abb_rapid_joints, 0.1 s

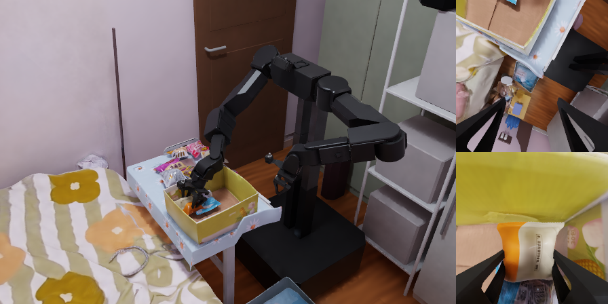R joints -55 -6 71 -48 -56 -45 49, 601 49 62, 52 2 -85, 9 -100 3, 63. L joints 85 -76 -105 118 74 -18 -58, 313 297 197, 12 -23 -97, -88 -47 0, 86. Camera 1211 1250 1241, -46 -68 -56, -83 56 0
T_ROB_R: MoveAbsJ [-54.8,-6.2,71.1,-47.7,-55.6,-45.4,48.7], vmax, fine, tool0;
T_ROB_R: g_MoveTo 63.3;
T_ROB_L: MoveAbsJ [85.0,-76.3,-104.8,117.7,74.0,-18.2,-57.7], vmax, fine, tool0;
T_ROB_L: g_MoveTo 86.0;

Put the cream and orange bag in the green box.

T_ROB_R: MoveAbsJ [-54.3,-6.7,70.3,-47.1,-56.3,-45.3,48.2], vmax, fine, tool0;
T_ROB_R: g_MoveTo 61.3;
T_ROB_L: g_MoveTo 87.9;
